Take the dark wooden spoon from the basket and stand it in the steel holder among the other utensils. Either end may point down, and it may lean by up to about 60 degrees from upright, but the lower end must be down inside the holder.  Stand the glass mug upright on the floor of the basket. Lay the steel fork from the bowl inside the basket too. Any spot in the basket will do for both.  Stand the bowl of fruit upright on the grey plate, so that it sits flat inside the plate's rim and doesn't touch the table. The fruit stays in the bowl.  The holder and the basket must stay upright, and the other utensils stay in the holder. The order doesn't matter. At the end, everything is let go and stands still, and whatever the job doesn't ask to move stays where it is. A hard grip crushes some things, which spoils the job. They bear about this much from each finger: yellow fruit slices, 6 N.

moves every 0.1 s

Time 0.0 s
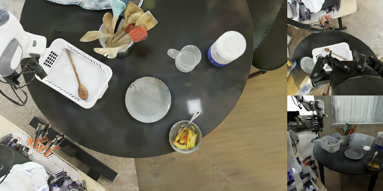C587 R398793290496596472429517568088e378682199

R504503501500495500460
R507506502501490501460
R515511504502481502460
R522517506503473502460
R528521506504467502467
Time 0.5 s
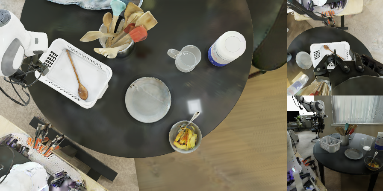C587 R401795291499596473417514554053e379682200

R531523506504464503476
R532523506504462503486
R532523506504462503495
R532523506504462503500
R531522506504461503500
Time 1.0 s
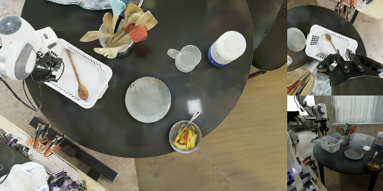C587 R411804294506598479401508512034e382683203

R530521506504462503500
R529520506504464502500
R526518505503468502500
R523516504503472501500
R518512504503478501500
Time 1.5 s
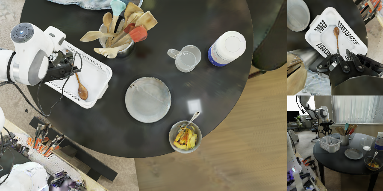C587 R419811296509599486404504472034e385684205

R514509503502483500500
R510505502502489500500
R507502501501493499500
R506501500501495499500
R506500500501497499500
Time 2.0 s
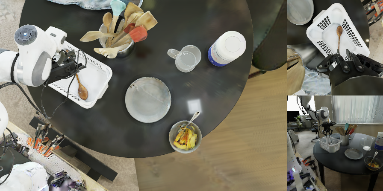C587 R421812297509599488407504463034e386685206

R506500500501497499500
R506500500
R505500500
R503500499
hold
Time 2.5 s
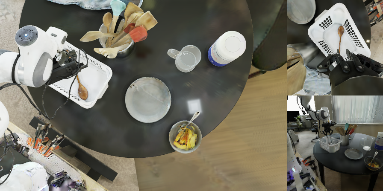C587 R422812297510599489408505460034e386685206

hold
hold
hold
R500509500
R499519500
R499533500
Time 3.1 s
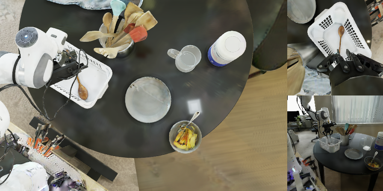C587 R422815296511599489409505459034e387685207

R498544501
R498551502
R498554503500503500500
R498552503500504500500
R498549504500504500500
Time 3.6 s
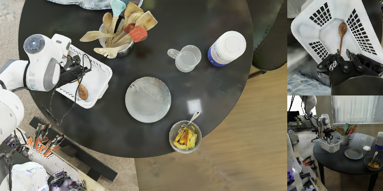C587 R422832295510599489409505458034e393689215

R498539504500504500500
R498531505500503500500
R499524506500503500500
R499520506500503499500
R500519507500503499500
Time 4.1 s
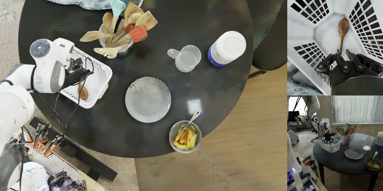C587 R422842295510599490410504458034e397694221

R500519507500504499500
R500515507499504499500
R500510507499504499500
R500506508500503499500
R500504508500503499500
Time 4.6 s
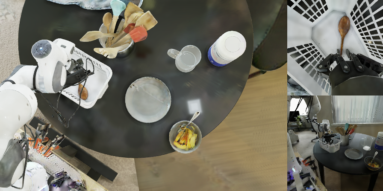C587 R422846295510599489409504458034e398696223

R500503507500503499466
R500504506500503499466
R500504505499503499469
R500504503499502500478
R501504501499501500487
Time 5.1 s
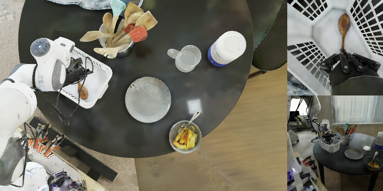C587 R422846297510599490408506460008e398696224

R501504499499501500492
R501504498499500500492
R500504498499500500492
R500504498
R500504498
R500504498
R500504498
R500504498
R500504498
R500504498
R500504498
R500504498
R500504498
R500504498
R500504498
R503499497499496501492
R506495496499492501492
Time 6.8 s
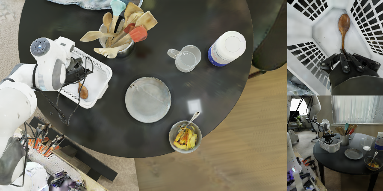C587 R422846297511599490409506460008e398696224

R507487496499489501492
R508478496499488501492
R506468497499490500492
R503458496499491500492
R499443495499493501492
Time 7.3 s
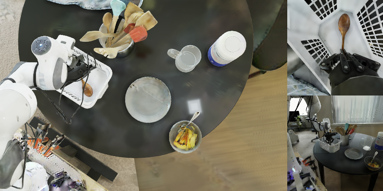C587 R425841299512599491413507452008e397694221

R496431493499495501492
R495422493499496502492
R495417492500497502492
R499412495504499506492
R503410499508501510492
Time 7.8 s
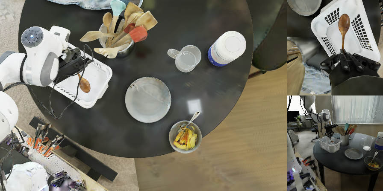C587 R427815301511599494413507451008e389686209

R509408503513503513492
R512408506516503515492
R513409508517503516492
R513410510518503517492
R512410512519503517492
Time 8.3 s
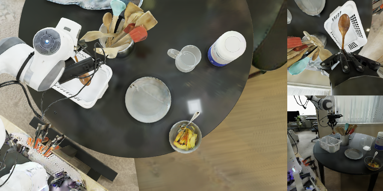C587 R435783307495599514408500461008e383682197

R511410514519503517492
R510411516520502517492
R510411518520502516492
R514418523521502516492
R518425527521502516492
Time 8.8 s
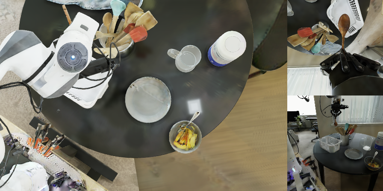C587 R443752314480590538405491470008e384682194

R528442536521502516492
R537457544521502517492
R546480554521501517492
R553496560522501516492
R555512562522501516492
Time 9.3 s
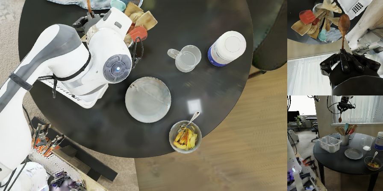C587 R459742329468573560405479475008e396686203

R556521562523502515492
R553525558523503514492
R550526554522503512492
R541519546520503509492
R534511540518503507492
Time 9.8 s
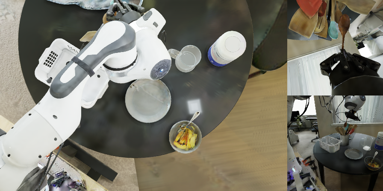C587 R477758346461554575409466476008e415700217

R525500531516502504492
R519492524514501503492
R512485517511501501492
R507481512509500500492
R503480508509500499492
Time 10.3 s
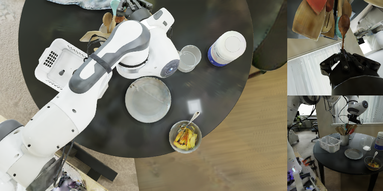C587 R483762352460547579410464476008e421707221

R501480506508500499492
R501481505508500499492
R501482504507500499492
R501486503506500499492
R501491501504500499492
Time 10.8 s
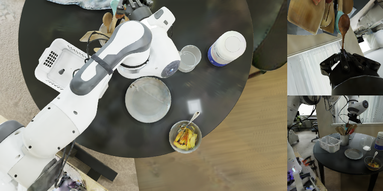C587 R483758353460543581410466474008e422707220

R499495500
R499498500
R498500499
R498500499
R498500498
R499500498
R496509494
R494519490
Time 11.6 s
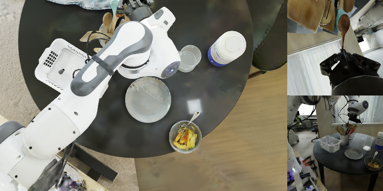C587 R483758353460541582410467473008e422707220

R491529485
R489535481
R488537479
R487536478
R486535478
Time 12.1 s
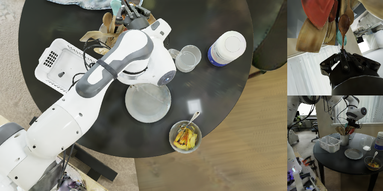C587 R481772348460542582410467473008e422706219

R485534478
R485533478
R486533478
R487532479
R487531479
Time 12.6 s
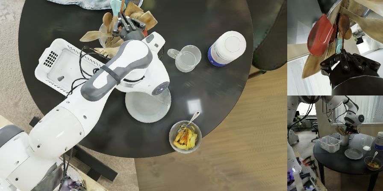C587 R477786341460542582410466473008e422705217

R489525482501501502492
R490519485502502503492
R492515488503503504492
R493513490503503504492
R494513490503503504492
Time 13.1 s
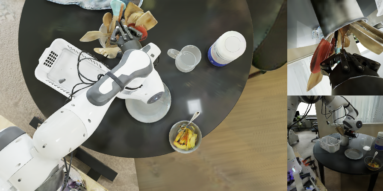C587 R474794337461538584410463475008e423705216

R494513491503503504492
R496509494502502503492
R497504497
hold
R500498501
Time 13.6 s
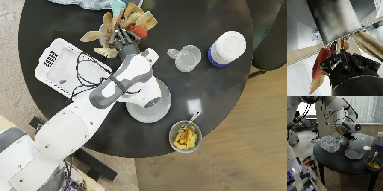C587 R473798335462536585411461476008e424705215

hold
hold
hold
hold
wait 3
R500499500501500500519
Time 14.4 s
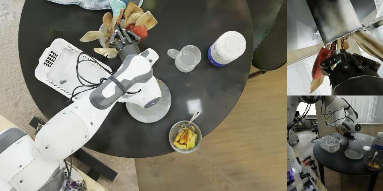C587 R473797335462535585411461476008e424705215

R500500500501500500519
R500500500500499501519
R499500499500499501510
hold
hold
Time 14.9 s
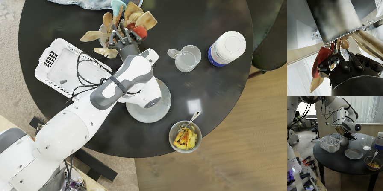C587 R473797335462535586411461476027e424705215

hold
hold
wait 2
R500502500
hold
hold
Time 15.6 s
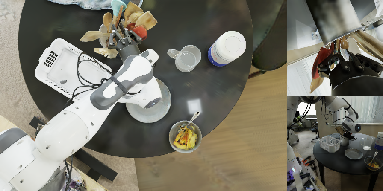C587 R472797335461534586411461476027e424705215

hold
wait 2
R505491499
R510482497
R517467494
R522455491
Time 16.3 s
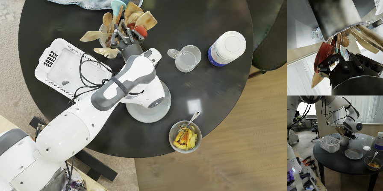C587 R476793334461534585412461475027e424705214

R525455479497503499515
R525460468495505498515
R525477448491509496512
R524492432488512496500
R524504420485515495500
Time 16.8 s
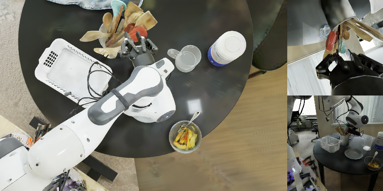C587 R489783321468541585409462484042e421699208

R525510415484517494500
R526512416483517494500
R527513418483517493500
R531515422484517493500
R534517425484518493500
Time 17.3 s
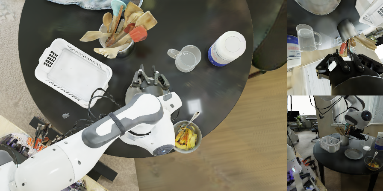C587 R503789291488559580405469509042e415692200

R539520428484518493500
R542522431484517494500
R545523435484517494500
R549525438485517493500
R553529442485517493500
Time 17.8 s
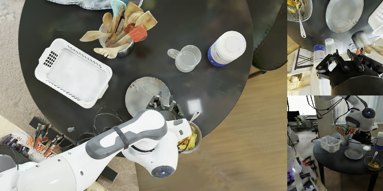C587 R521798265509574567408481533042e416692198

R557534446484517493500
R558534452485516494500
R559533458486515494500
R554528466488513495500
R548523472490511495500
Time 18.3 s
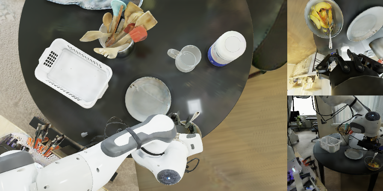C587 R539810247523583551414493551042e423698199

R538516480492509495500
R530511486494507496500
R520505492496505497500
R514501496497504497500
R510499498498503497500
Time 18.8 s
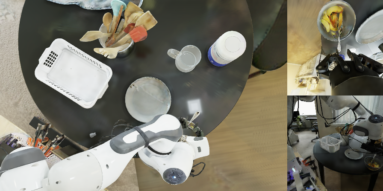C587 R547815243527585545417497555042e428702201

R507498499498503497500
R506498499498502498500
R505498499498502498500
R504499499498502498500
R503500499
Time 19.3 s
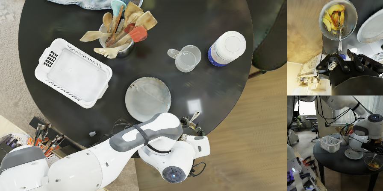C587 R548814243530585544418500557042e428702202

hold
hold
hold
hold
hold
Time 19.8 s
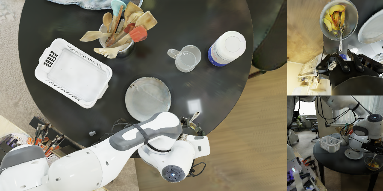C587 R548814243530585543418500557042e428703203

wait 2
R503510505
R507520511
R511529515
R514534519
R514530519
R514524517
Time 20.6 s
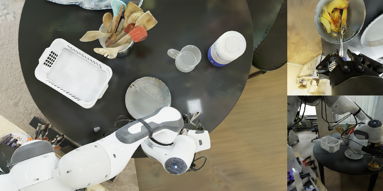C587 R550824246529586541417501556042e433708205

R511513512503501499500
R509505509503501499500
R507499506504502499500
R505497506504502499500
R503497505504501499460
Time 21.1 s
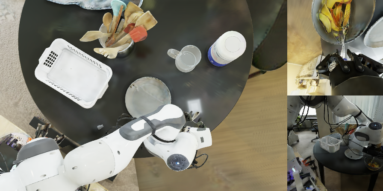C587 R552827248529586541418501557040e435711206

R502498504503501500460
R502499503502501500461
R502499502502500499470
R501500501501500499480
R500500500500499499484
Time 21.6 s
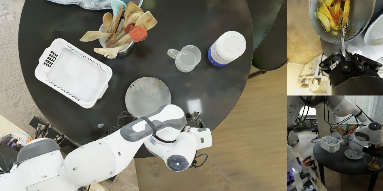C587 R553826249530585543419499558016e435712206

R500501500500499499484
R500501500500499500484
hold
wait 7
R501494503
R504488506
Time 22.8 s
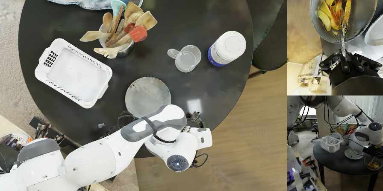C587 R553826249531585543418500558016e435712206

R507475510
R509465514
R504453513
R497445511498501502490
R469450510497503506490
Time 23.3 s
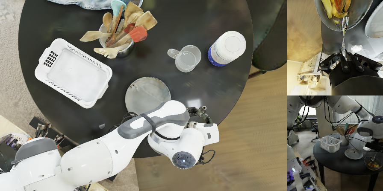C587 R557814254531584544418501557016e433709206

R444458509497505509490
R418470509496507511490
R401478506495508513490
R392482504495509513490
R390482502495510513490
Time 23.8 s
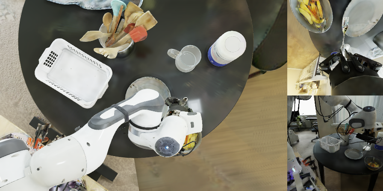C587 R534806263522589540421493561016e418697206

R391483503495510512490
R393484504495510511490
R396486507495510510490
R399489510496510510490
R401491513496511510490
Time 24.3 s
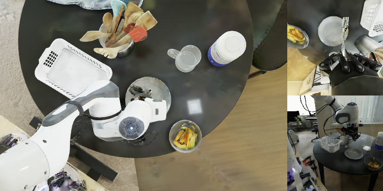C587 R499803271512594533428485568016e400686201

R403493516496511510490
R404495520496510510490
R406497522496510510490
R409499525496510510490
R411501526495510511490
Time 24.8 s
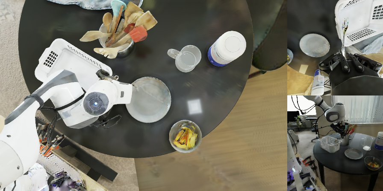C587 R466804284502596529437479575016e390683196

R414504528495510511490
R418507530495510511490
R425508529495509510490
R431508528495509509490
R443509523495508508490
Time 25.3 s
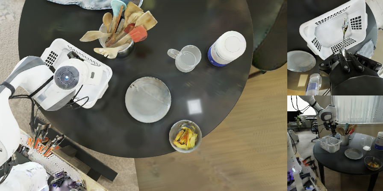C587 R437807299492596525446475580016e386683199

R452509520496508507490
R466506515496507506490
R476504511497506505490
R486501506498505504490
R492500502498505503490
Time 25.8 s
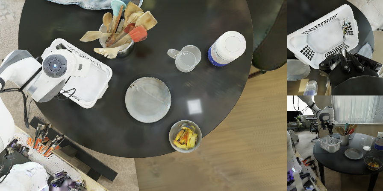C587 R426809305489597523450474583016e385683202

R494498499498504503490
R494498498498504503490
R495498498499504502490
R495498498499504502490
R495498498499503502490
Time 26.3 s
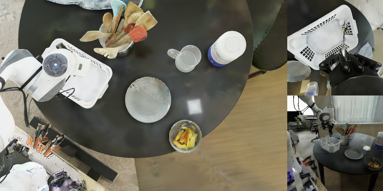C587 R426809305488597523452474584016e386683202

R496498498
R498498498
R499497499
R500498498
R500498498
R501498498
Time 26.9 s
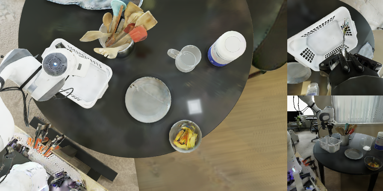C587 R425809305487597522454474585016e385683202

R500498498
R500498498
hold
hold
hold
